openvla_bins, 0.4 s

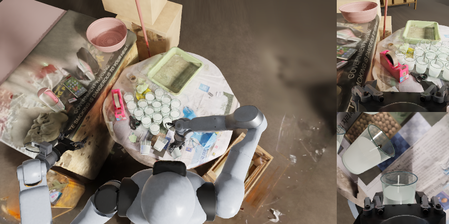R 41 252 1344, -14 60 79, 88 -29 37, 63. L -450 109 1084, 32 -43 85, 91 38 -15, 90. Camera 1347, 2 -42 -91

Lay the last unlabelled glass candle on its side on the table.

128 129 130 128 128 128 141 128 128 128 128 128 128 255
